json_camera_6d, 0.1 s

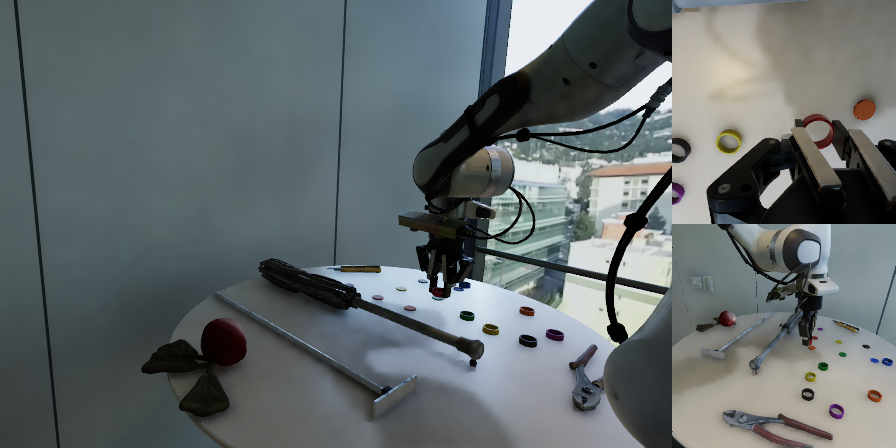R 233 147 827, -5 98 21, -64 -20 74, 33. Camera 347, 4 -99 -16
{"arm": {"position": [0.233, 0.147, 0.827], "rotation": [-0.769, 0.096, -0.633, -0.638, -0.196, 0.745], "gripper": 0.033}}

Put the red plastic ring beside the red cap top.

{"arm": {"position": [0.185, 0.138, 0.910], "rotation": [-0.800, 0.069, -0.595, -0.598, -0.152, 0.787], "gripper": 0.000}}
